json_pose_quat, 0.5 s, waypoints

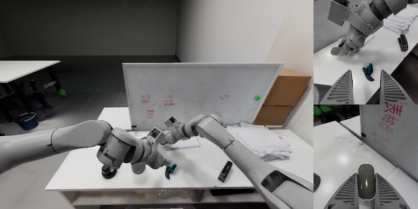R 448 -4 67, 45 50 -74, 75 -66 1, 49. L 255 -12 154, 45 -40 -80, -67 -74 0, 80. Base. Camera -116 26 686, 85 -1 -53, -1 -100 0
{"right": {"position": [0.448, -0.004, 0.067], "rotation": [0.147, -0.849, -0.386, -0.329], "gripper": 0.049}, "left": {"position": [0.255, -0.012, 0.154], "rotation": [0.115, 0.885, -0.338, 0.297], "gripper": 0.080}, "base": [0.000, 0.000, 0.000]}

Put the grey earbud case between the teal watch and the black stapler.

{"right": {"position": [0.328, -0.149, 0.072], "rotation": [0.126, -0.870, -0.335, -0.338], "gripper": 0.008}, "left": {"rotation": [0.115, 0.885, -0.339, 0.298], "gripper": 0.082}}
